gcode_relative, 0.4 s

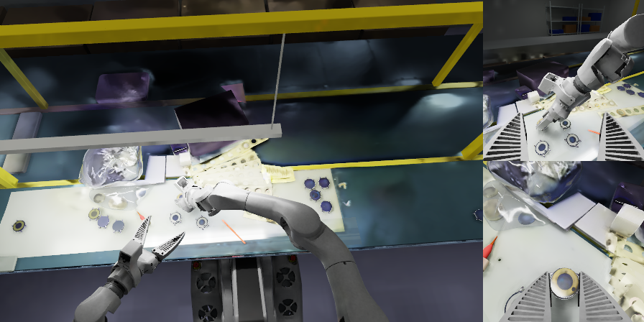R 593 248 48, 42 40 -82, 69 -72 0, 45. L 392 262 270, 80 -43 -41, -48 -88 0, 119. Camera 36 36 1301, 49 -3 -87, -7 -100 0

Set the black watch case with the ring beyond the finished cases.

T1 G91 G1 X0.1 Y1.4 Z-8.4 A0.0 B0.0 C0.0 S39.2
T2 G91 G1 X0.0 Y0.0 Z0.0 A0.0 B0.0 C0.0 S119.8
